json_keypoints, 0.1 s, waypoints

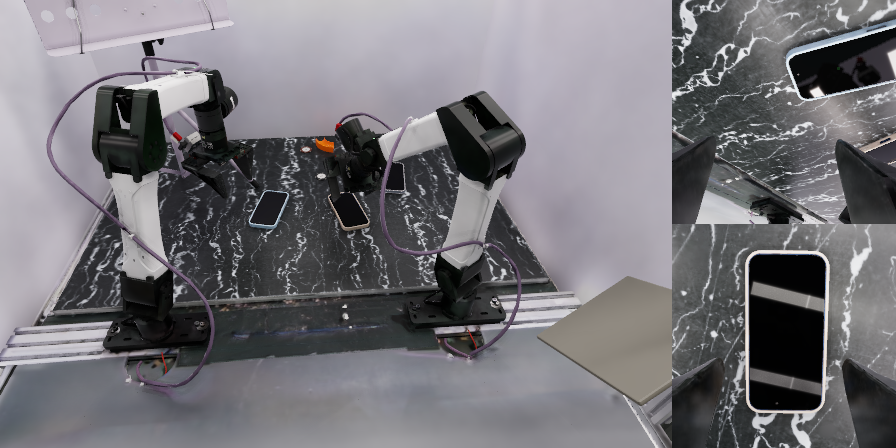R 340 -118 79, 67 17 -73, 24 -97 -1, 85. L 321 167 137, -1 0 -100, 83 -56 -1, 84. Camera -503 -10 719, 75 -6 -66, -9 -100 0
{"right": {"points": [260.2, -138.3, 166.4, 327.9, -67.4, 79.6, 352.7, -169.0, 79.1]}, "left": {"points": [321.8, 166.6, 257.3, 364.3, 137.4, 137.0, 277.8, 195.7, 137.5]}}

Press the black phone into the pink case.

{"done": true}
